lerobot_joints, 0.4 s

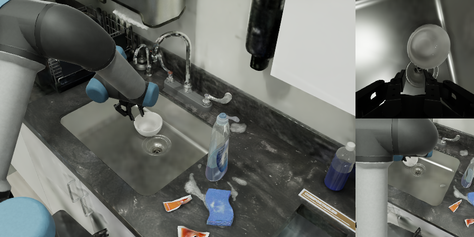R joints -156 -43 97 -151 -98 -47, 580 364 -6, 19 -7 -98, 92 -33 20, 30. Camera -64 -488 903, 54 52 -66, 70 -71 0
{"j1.pos": -156.2, "j2.pos": -43.5, "j3.pos": 96.6, "j4.pos": -151.4, "j5.pos": -98.3, "j6.pos": -46.9, "grip.pos": 35}

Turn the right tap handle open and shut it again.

{"j1.pos": -161.5, "j2.pos": -53.8, "j3.pos": 104.6, "j4.pos": -150.1, "j5.pos": -97.4, "j6.pos": -52.0, "grip.pos": 35}
